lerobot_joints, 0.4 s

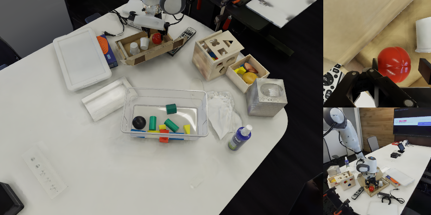R joints 9 51 -12 -120 46 164 104, 505 -64 41, -1 7 -100, 51 -86 -7, 65. Camera 1058 588 941, -31 -34 -89, -74 67 0
{"j1.pos": 8.9, "j2.pos": 50.7, "j3.pos": -11.6, "j4.pos": -120.0, "j5.pos": 46.5, "j6.pos": 164.1, "j7.pos": 103.7, "grip.pos": 74}

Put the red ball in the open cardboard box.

{"j1.pos": 9.3, "j2.pos": 50.8, "j3.pos": -11.7, "j4.pos": -119.9, "j5.pos": 46.5, "j6.pos": 164.1, "j7.pos": 103.7, "grip.pos": 74}
